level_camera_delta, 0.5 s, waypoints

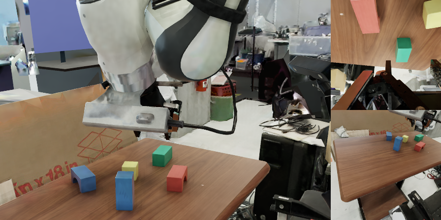R -25 224 707, 17 78 60, -96 0 27, 60. Camera 315, 0 24 97, 100 0 0

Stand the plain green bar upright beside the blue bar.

R505518524498503500499
